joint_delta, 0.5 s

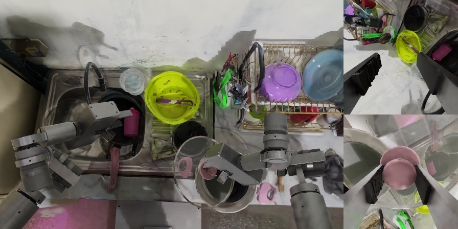R joints 153 -69 -111 -108 80 133 -69, 319 -212 413, -5 41 -91, 46 82 35, 39. L joints 23 99 -56 -104 -34 122 69, 459 79 547, 37 -56 -74, -39 63 -67, 50. Camera 253 -77 1362, 26 1 -96, 2 -100 0

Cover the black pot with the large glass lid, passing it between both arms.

R507509384461488614473461 L548532638608641528274499
